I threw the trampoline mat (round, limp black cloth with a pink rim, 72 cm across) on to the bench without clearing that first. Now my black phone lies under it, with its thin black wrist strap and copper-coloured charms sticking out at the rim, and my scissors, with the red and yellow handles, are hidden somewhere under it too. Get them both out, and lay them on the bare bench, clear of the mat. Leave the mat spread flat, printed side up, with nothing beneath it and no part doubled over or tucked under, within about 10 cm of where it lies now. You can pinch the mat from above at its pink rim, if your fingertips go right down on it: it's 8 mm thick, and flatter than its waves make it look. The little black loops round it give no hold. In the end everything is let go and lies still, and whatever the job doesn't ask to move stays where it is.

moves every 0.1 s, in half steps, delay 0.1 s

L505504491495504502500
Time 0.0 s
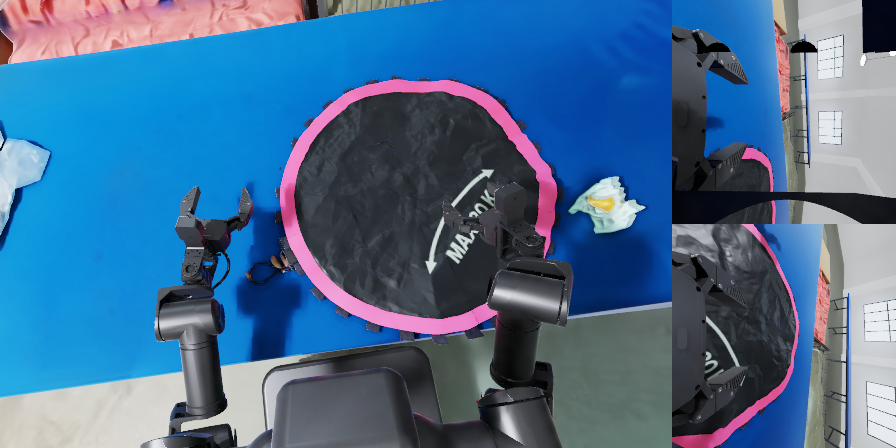C572 R567731345468559574592501539108e578723224 L424733353503526596600503496108e427728206

L506506483490508506500
L511508470483516512500e434484489
L517514457475522514500e417478492
L521514446470526519494
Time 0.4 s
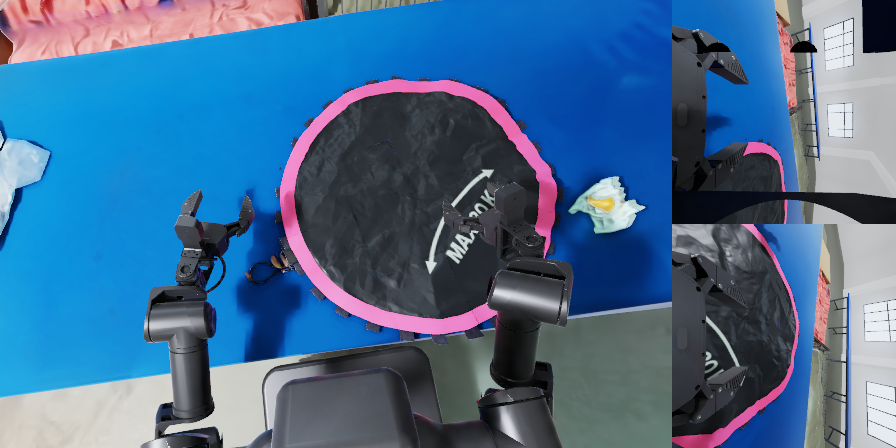C572 R567731345468559574592501539108e578723224 L425736347511540591598508484108e418725206

L528514440468530520494
L526512439467532521492
L525514441466532523494
L525514441466532523493
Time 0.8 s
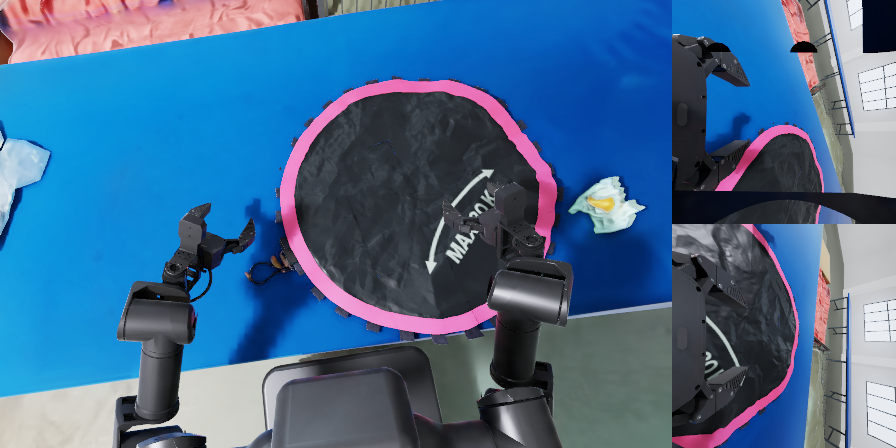C572 R567731345468559574592501539108e578723224 L431741333522564573590515460100e401717209

L526514439465532520495
L524516438465530520494
L523516440466532523500
L524516438466532523494
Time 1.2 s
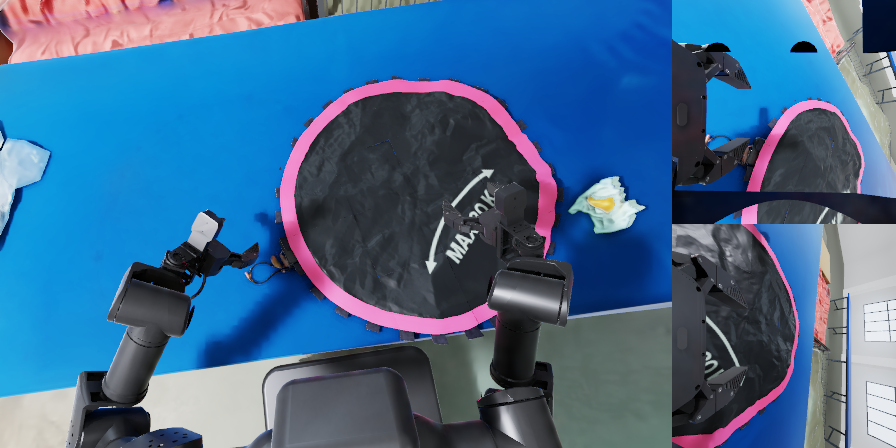C572 R567731345468559574592501539108e578723224 L436745320525584547576513436094e389704221

L520518438464532522495
L519522440464532522494
L514524445466530523495
L506538461475522519500
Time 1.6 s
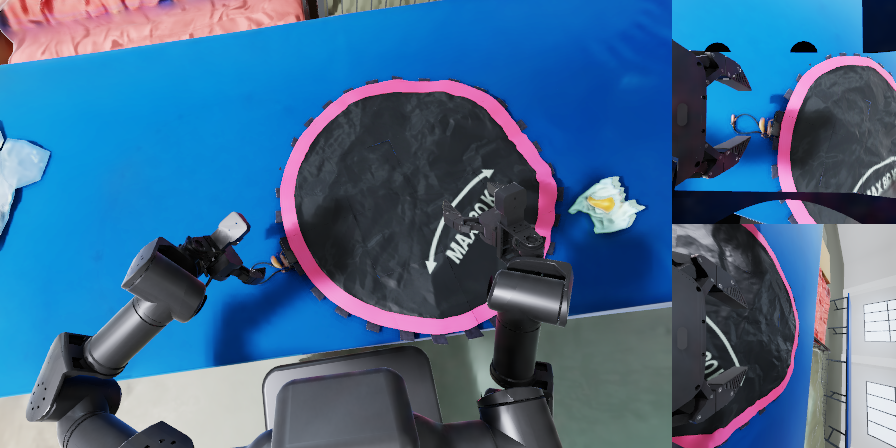C572 R567731345468559574592501539108e578723224 L442750305521596517557502418088e383690235

L496550478484514514500
L501554480489508508500
L502544492
L501524498
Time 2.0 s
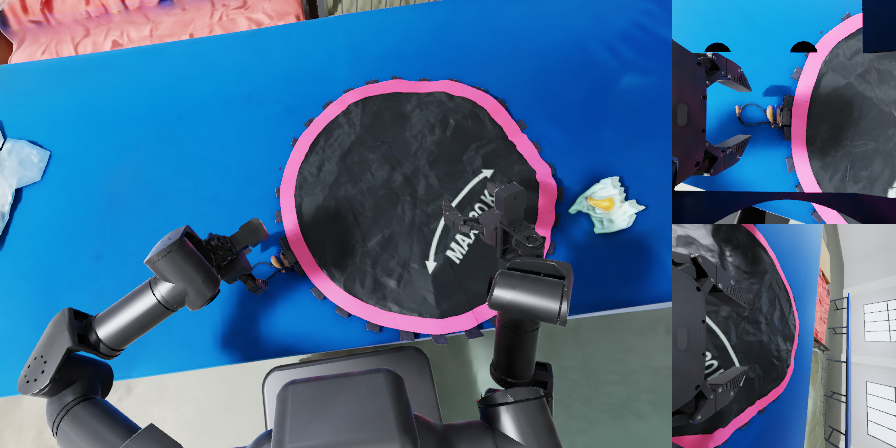C572 R567731345468559574592501539108e578723224 L442759303515598509552501414087e383684241

L500510496e497494501
Le496490503
L494500504
hold
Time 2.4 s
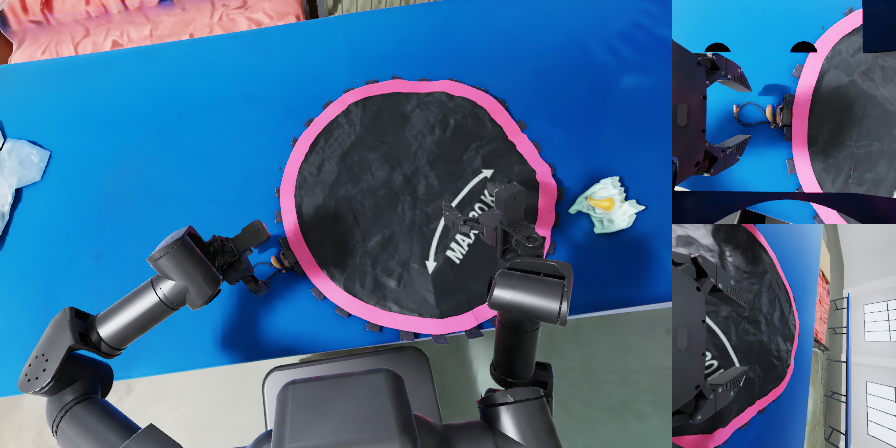C572 R567731345468559574592501539108e578723224 L442760302515598509551500414087e383684241

hold
hold
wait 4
L502512496501498498495
L502524492501498498495
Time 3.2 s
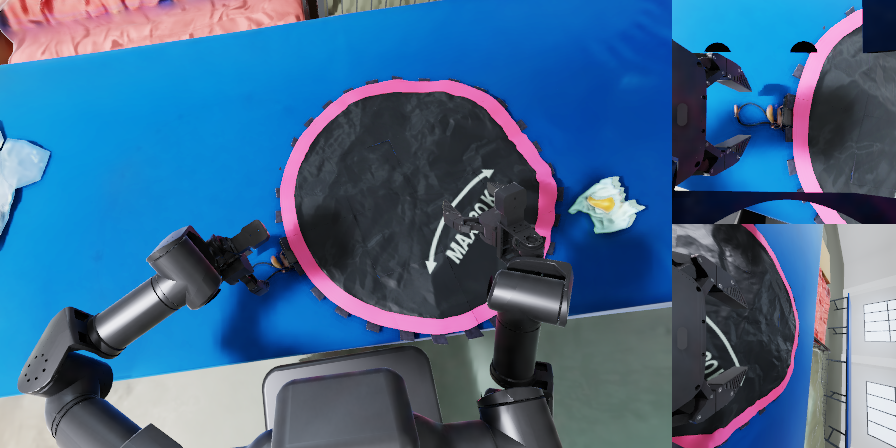C572 R567731345468559574592501539108e578723224 L442761303515598510552501415086e383684241

L502532487498498499493
L502530492500500500495
L502526496
L502522496
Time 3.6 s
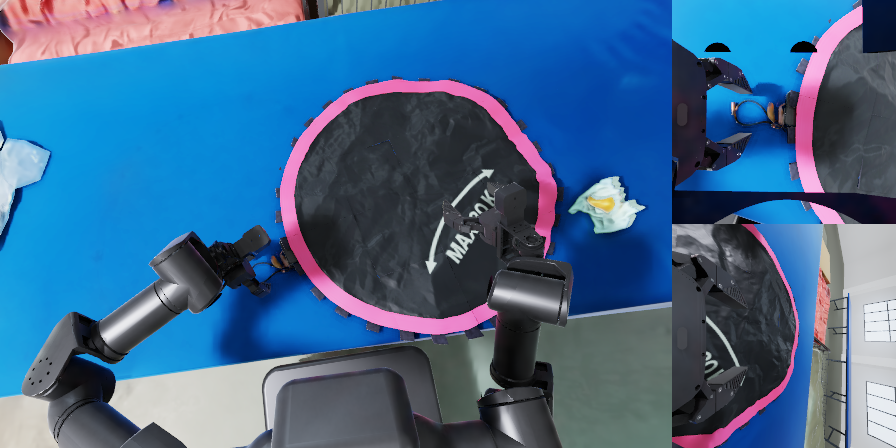C572 R567731345468559574592501539108e578723224 L442767301515598510552500415079e383686239

L501512498e499494506
L503504499e499490506
L498500504500500500463
L500500500500500500463
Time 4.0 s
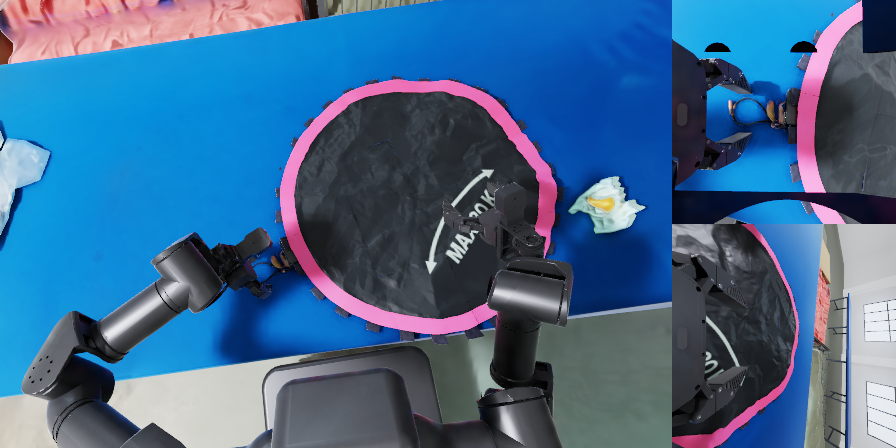C572 R567731345468559574592501539108e578723224 L442768301515598510552500415071e383686239

L500500500500500500472
L498506495499500502486
L498504495499500502485
L498504495497500501485
L498504495
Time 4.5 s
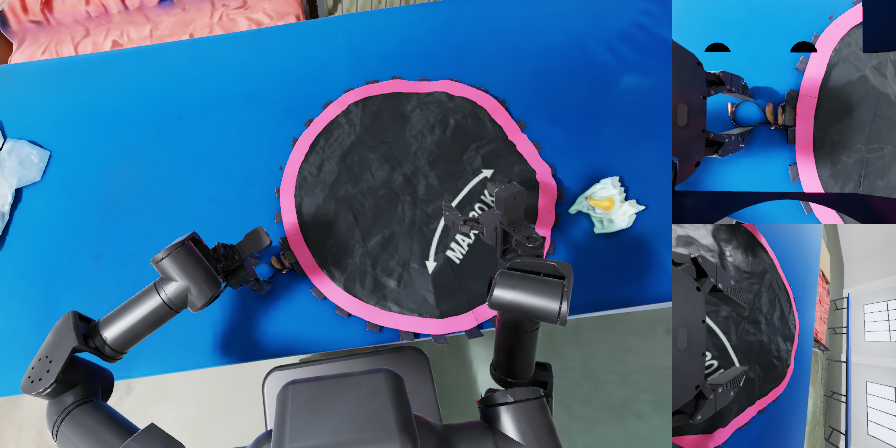C572 R567731345468559574592501539108e578723224 L442768301515598510552500415058e383686239

L500504496
L499504497
L499504497
L499504497
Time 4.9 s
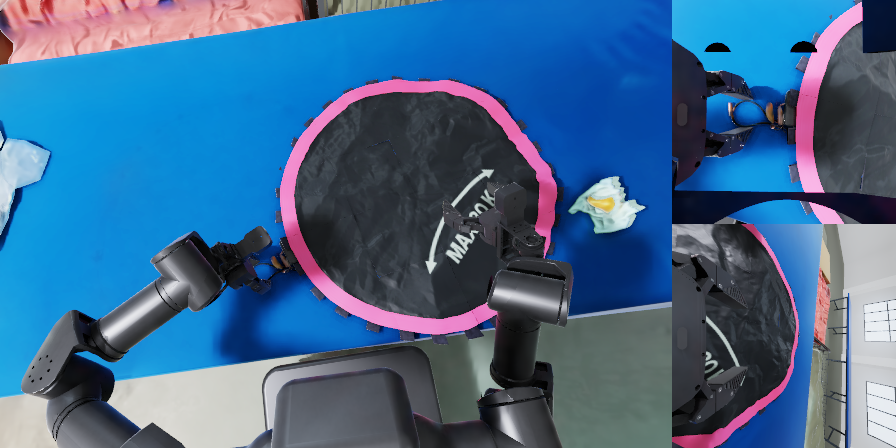C572 R567731345468559574592501539108e578723224 L442768301515598510552500415058e382685239

L499504497
L500504496
L500504496
L499504497
L499504497
L500504496
L499504497
L499504497
L500504496
L500504496
L485500490
L471498483
L448496474
L437496473
L422498472
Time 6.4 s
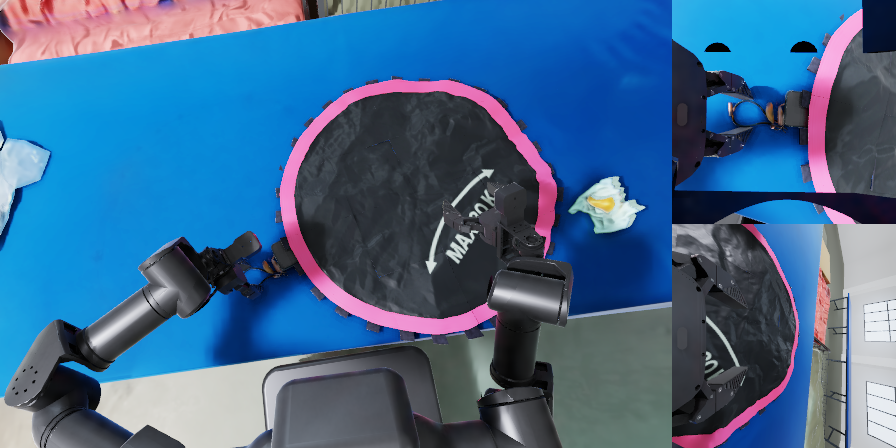C572 R567731345468559574592501539108e578723224 L433768297515598509552500415058e377681232

L418498472
L412498469
L413498468
L415498468
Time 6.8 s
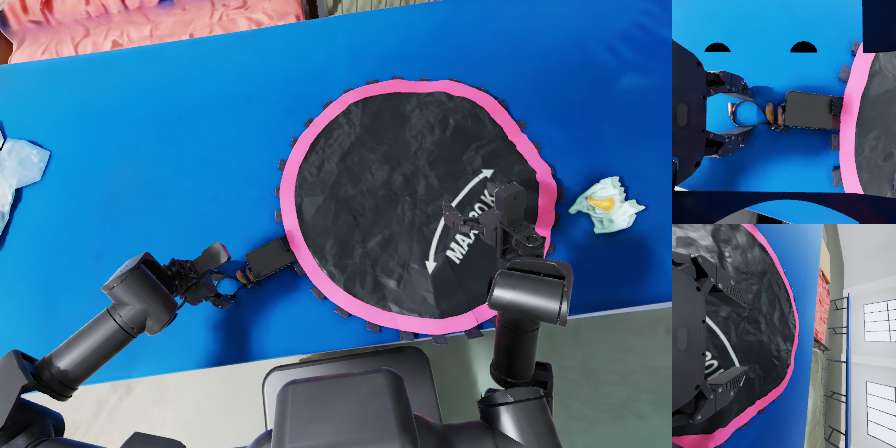C572 R567731345468559574592501539108e578723224 L416768290515598509552500415058e370672220

L414498470
L412498471
L412498471
L420500473
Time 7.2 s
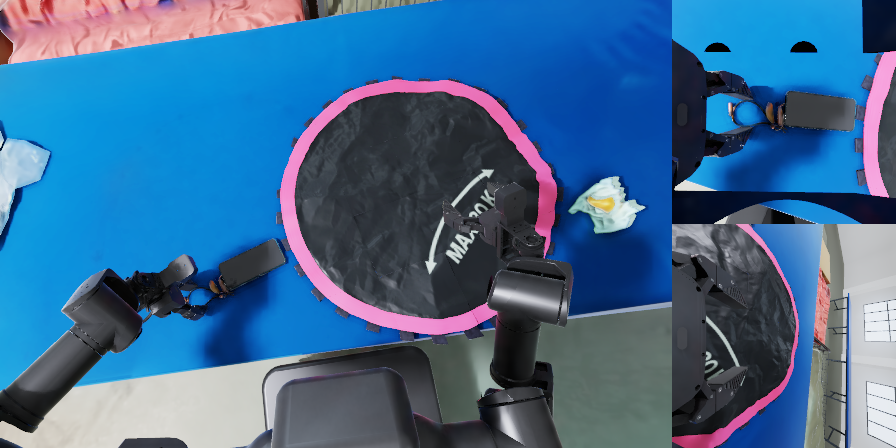C572 R567731345468559574592501539108e578723224 L398768284515598509552500415058e367664210

L428500475
L443502480
L453504483
L474502489
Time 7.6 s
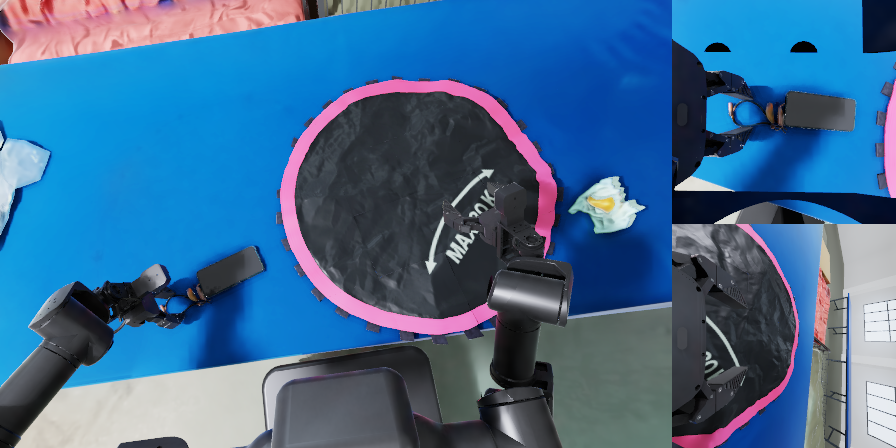C572 R567731345468559574592501539108e578723224 L387768280516598510552500414058e366660204

L486502493
L496502496
L496502496
L496502496
L496502496
L496502496
L496502496
L496502496
L496502496
L497502496
L497502496
L497502496
R503498499497494496500 L497502496500498500525
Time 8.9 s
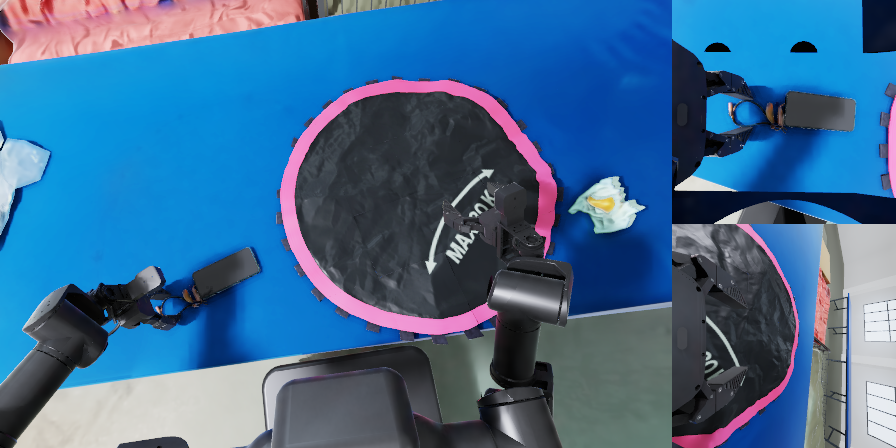C572 R567731345468559574592501539108e581722225 L386768280515598509552500415058e366659203

R505496498495488493500 L497502496500498500525
R514492498490478484495 L498502499500500500520
R517490497488468480495 L504494506503502499509
R527486500486462475492 L504476506
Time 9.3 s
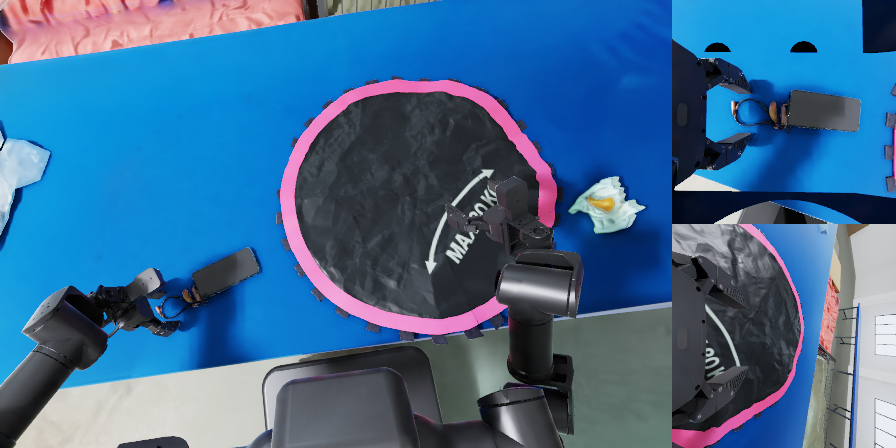C572 R568730344463567564585496553106e593715229 L385769278515598509553500415081e366658203

R530486499483458471493 L504460506
R532484498482458469492 L512438508
R532484498482458469494 L521424508
R530486497483456471492 L559432516504502497500
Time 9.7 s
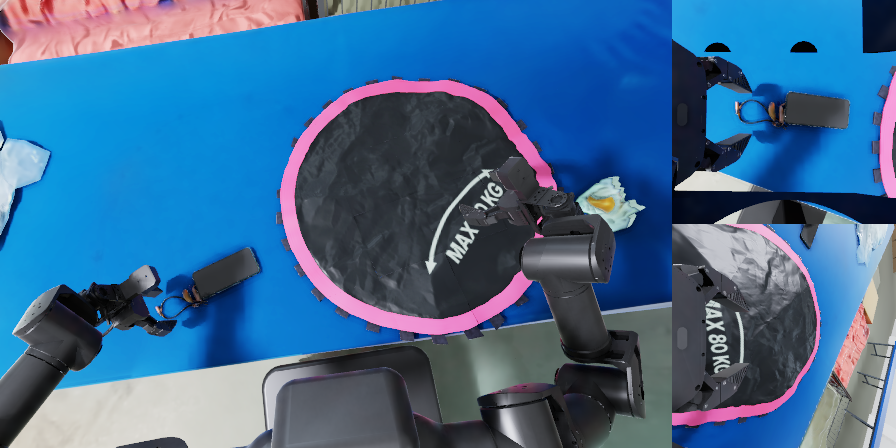C572 R573727342460582542562490578097e612698239 L386758279515598509553499415082e366656201

R532486498483456471494 L592448522505504494500
R532486498481458470492 L629464525507508490492
R532482498481458470494 L639472527507506490492
R538482495483458471492 L648474526507508490490
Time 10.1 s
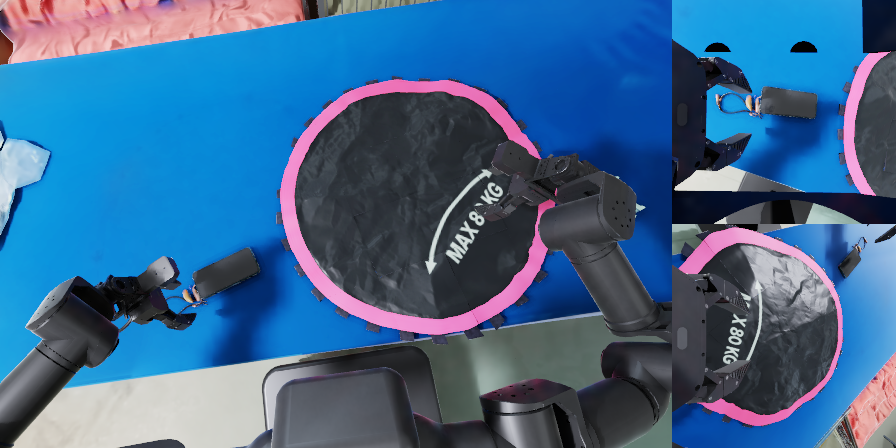C572 R578725341468593517530493595088e621679248 L409750283520597511552499414077e366658206

R547484492483458471494 L645472528506508492493
R565486477487474478490 L647474525507508490492
R581486464493488483492e534422472 L645474524509508491494
R602492444495502488489e550364436 L643478514506508492492
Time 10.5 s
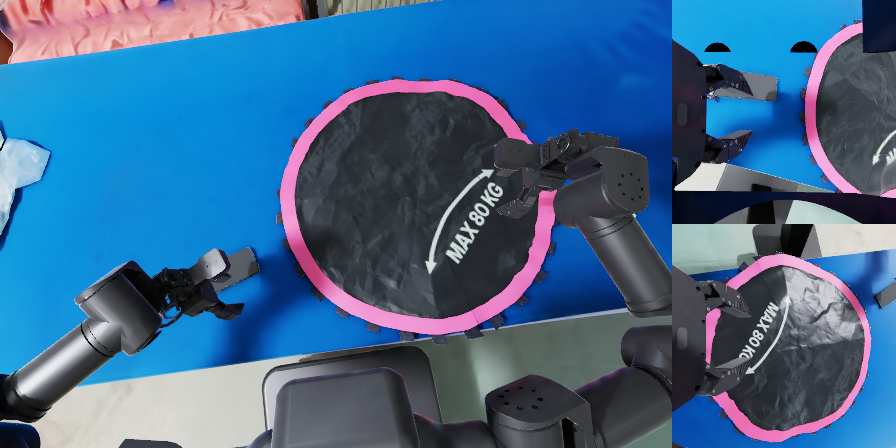C572 R590722336481598503509499600079e625663249 L438746287526595514548499412068e370669221

R608500436496512494492 L647478511507506490494e554586592
R577502454496510494495 L586486507505504494500e535552551
R587504448496512491493 L586490498504504493494
R596506434497514496494 L616492496503502495495
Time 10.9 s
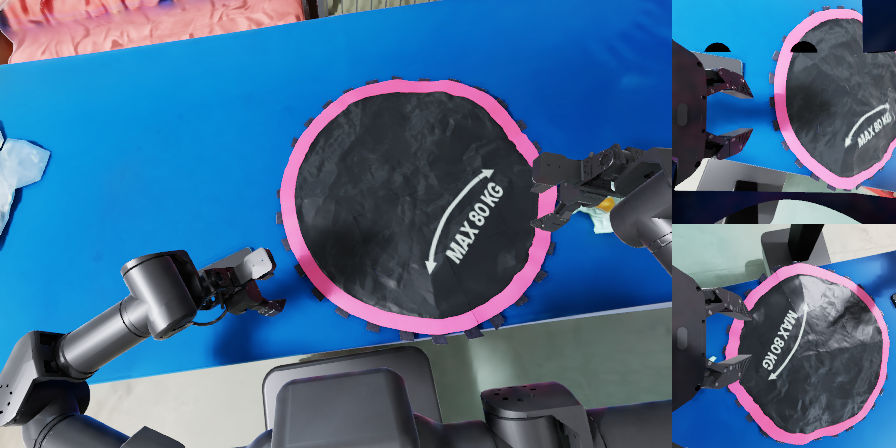C572 R605722326482598503515500599070e629637238 L460744288530594517546501411061e380681237

R625496426497518492490 L649492483503506490493
R620500426498518495493 L644496485504504493495
R607500435499516497491 L644502472501504494493e575502578
R594500442499514497494 L638506466500504496495e570486574
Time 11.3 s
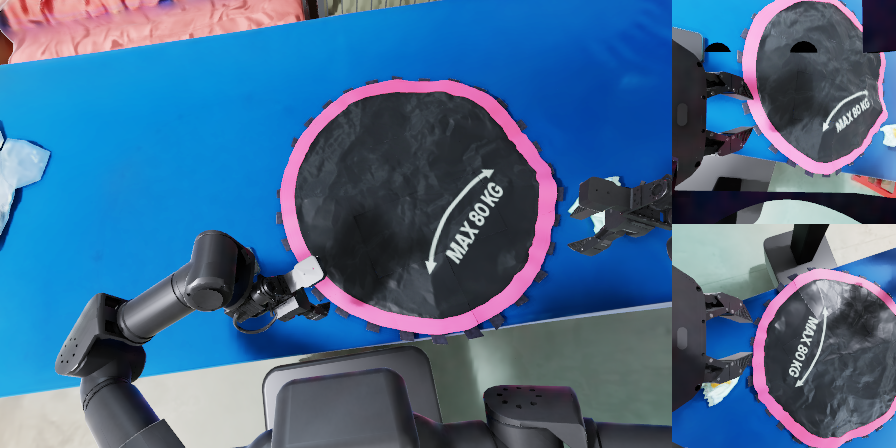C572 R628722312486599504526500596061e627623229 L492742283537591517543500410054e397690253

R568498458499510497494 L631508463501506498493
R548498471501508498500 L635508458502506496495
R522498487 L635508458502504496493
R509500496 L636508457500504496494e609512537
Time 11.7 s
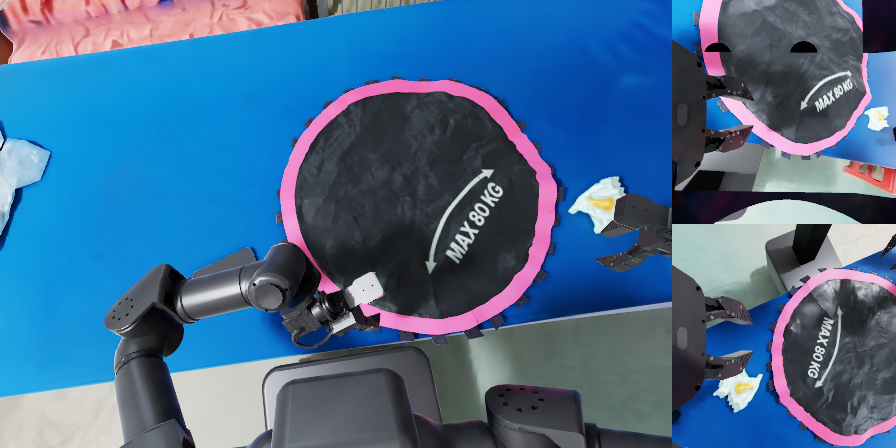C572 R638722305487599504531500595055e627620224 L520743276539590518541501409047e416692264

L635508458500504496493e611510529
L631510463502504496495
L600534470502504496495
L569558479
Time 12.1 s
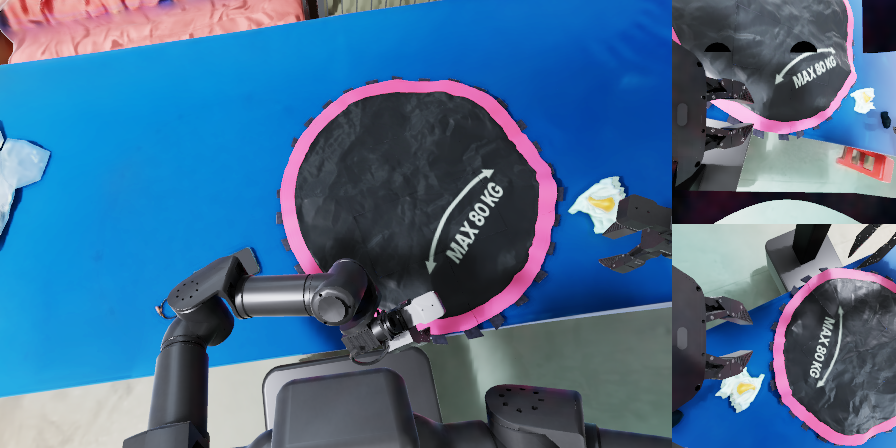C572 R638722305487599505531500595055e627620224 L546746269543588518537501407040e436695268

L532560485
L512548490
L503526499
L500508500
